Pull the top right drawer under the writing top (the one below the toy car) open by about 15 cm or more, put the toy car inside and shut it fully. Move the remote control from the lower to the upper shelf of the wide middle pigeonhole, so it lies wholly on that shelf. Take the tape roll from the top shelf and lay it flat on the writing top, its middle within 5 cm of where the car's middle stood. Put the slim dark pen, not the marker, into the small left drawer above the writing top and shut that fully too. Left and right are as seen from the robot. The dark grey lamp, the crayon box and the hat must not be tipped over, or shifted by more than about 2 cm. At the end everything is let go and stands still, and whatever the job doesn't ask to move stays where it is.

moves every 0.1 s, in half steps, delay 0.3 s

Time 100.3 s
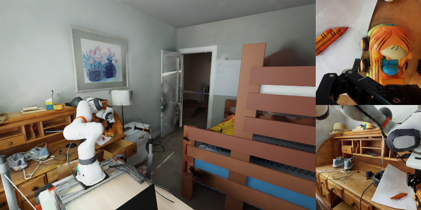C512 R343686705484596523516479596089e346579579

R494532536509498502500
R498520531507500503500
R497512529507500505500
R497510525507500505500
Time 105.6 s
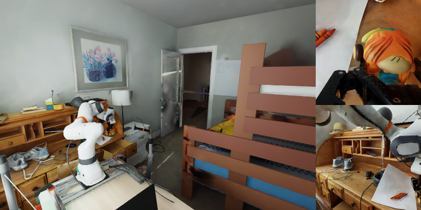C512 R343687709482595527516476596073e348584581

R615486342498524500490
R613482341498524500490
R608484346498524500490
R603484355500524500490
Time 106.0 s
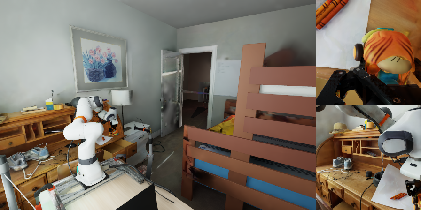C512 R356686698486595529525476594073e348570576

R585504378500520500490
R569522402502516502490
R545552435502510502490
R527576460504506499490
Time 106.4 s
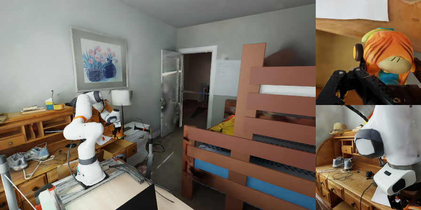C512 R377687674490595529538477590073e352556569

R514598485
R509620502
R507640515
R511656524
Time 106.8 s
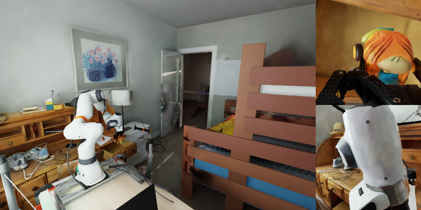C512 R384693663490595529543478588073e356554568

R514650530
R514640534
R514604534506504497490
R513574536506504497490
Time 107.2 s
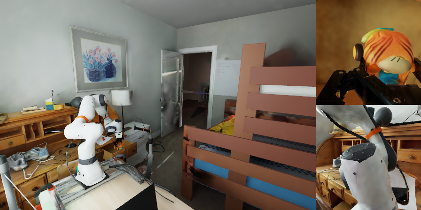C512 R383713659490595528543478588073e359565576

R512556534506502497490
R510548533506502497490
R509536529506502497490
R511524524506502497490
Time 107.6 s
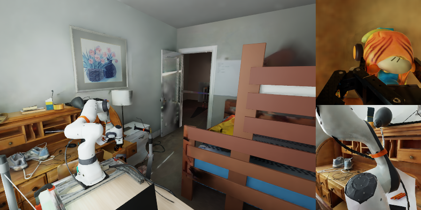C512 R383729659490596528543479588073e361578582

R510516521506502497490
R510510519
R509510517
R509510517
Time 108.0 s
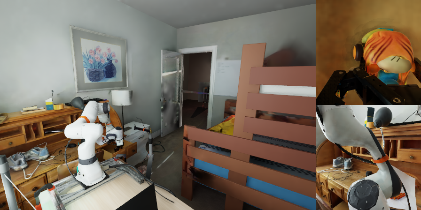C512 R383733661491595528543478588073e362583583

R508510513
R506508509
R503506504
R500504500
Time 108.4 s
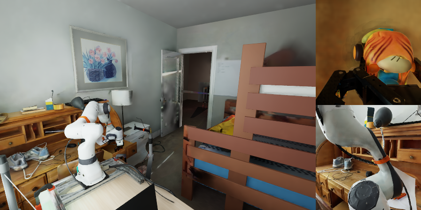C512 R384734662491595530543477587073e362584583

R500504498
R497502496
R497502496
R497502496
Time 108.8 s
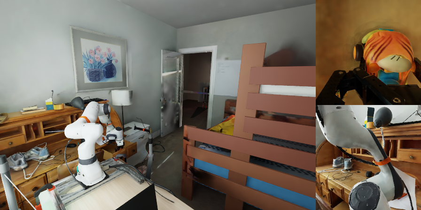C512 R385734663492595531543475587073e363585584

R497502496
R497502496
R497502496
R497502496
R497502496
R497502496
R497502496
R498502498
R498502498
R498502498
R498502498
hold
R498502498498500502516
R498502498498500502516
R498502498498500502516
R502498500500502500510
R505490507
R506484511
